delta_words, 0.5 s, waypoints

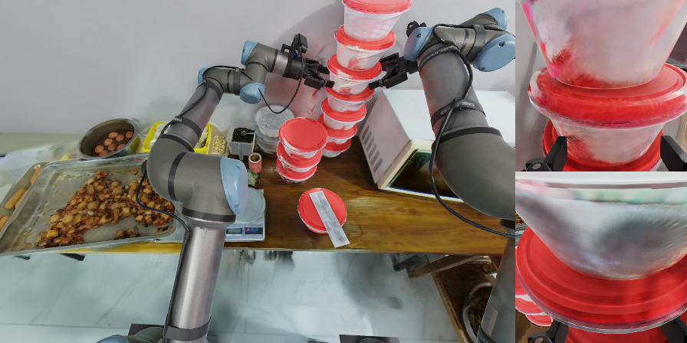R 377 397 699, -80 57 17, 21 1 98, 88. L 256 395 712, 97 25 -7, -7 0 -100, 88. Camera 767, -2 80 61, 100 2 0

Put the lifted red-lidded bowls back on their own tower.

R left 2 up 14 cw 1 L right 2 up 12 near 2 tipaway 0
